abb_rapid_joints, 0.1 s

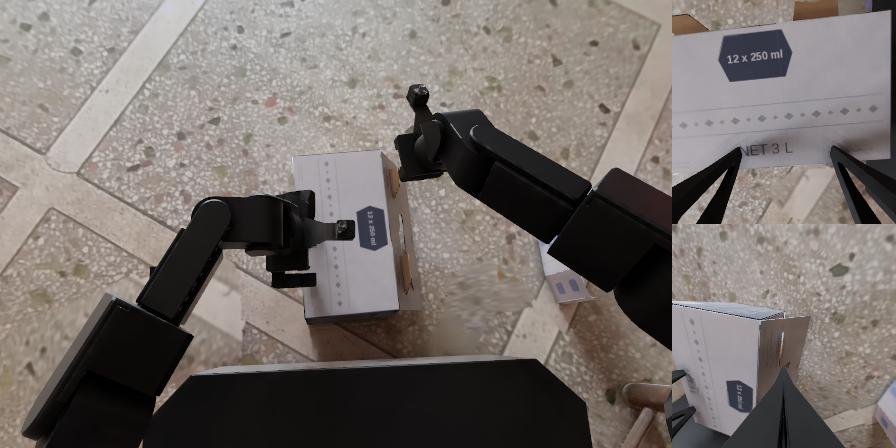R joints -51 19 77 -64 -80 -29 59, 500 -101 185, 6 21 -98, 17 -97 -19, 0. L joints 26 -19 -39 75 21 -62 -60, 380 72 172, 1 -36 -93, -100 3 -2, 99. Camera 226 64 950, 23 -5 -97, -5 -100 4
T_ROB_R: MoveAbsJ [-50.9,19.5,76.7,-64.3,-79.8,-28.7,58.9], vmax, fine, tool0;
T_ROB_R: g_MoveTo 0.0;
T_ROB_L: MoveAbsJ [26.4,-19.0,-38.6,74.6,21.4,-61.8,-59.7], vmax, fine, tool0;
T_ROB_L: g_MoveTo 98.7;

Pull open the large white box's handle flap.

T_ROB_R: MoveAbsJ [-52.3,17.2,77.4,-63.1,-79.2,-27.7,59.2], vmax, fine, tool0;
T_ROB_L: MoveAbsJ [25.8,-18.5,-39.2,74.0,21.2,-61.6,-60.2], vmax, fine, tool0;
T_ROB_L: g_MoveTo 100.0;
